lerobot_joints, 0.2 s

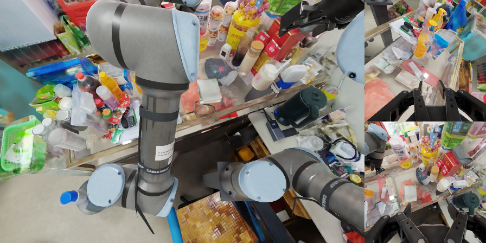R joints -73 -53 -113 -77 81 16, 373 -308 461, 47 -3 -88, -4 -100 1, 88. L joints -102 -133 -61 -100 121 196, 648 96 179, -24 59 -77, 63 70 34, 42. Camera 8 11 737, 37 -1 -93, -2 -100 1
{"right_j1.pos": -72.8, "right_j2.pos": -53.3, "right_j3.pos": -112.7, "right_j4.pos": -77.3, "right_j5.pos": 80.5, "right_j6.pos": 16.4, "right_grip.pos": 100, "left_j1.pos": -102.2, "left_j2.pos": -133.2, "left_j3.pos": -61.5, "left_j4.pos": -100.4, "left_j5.pos": 121.2, "left_j6.pos": 195.6, "left_grip.pos": 48}

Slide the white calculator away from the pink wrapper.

{"right_j1.pos": -72.8, "right_j2.pos": -53.3, "right_j3.pos": -112.7, "right_j4.pos": -77.3, "right_j5.pos": 80.5, "right_j6.pos": 16.4, "right_grip.pos": 100, "left_j1.pos": -88.7, "left_j2.pos": -135.2, "left_j3.pos": -57.5, "left_j4.pos": -106.1, "left_j5.pos": 102.8, "left_j6.pos": 178.2, "left_grip.pos": 48}
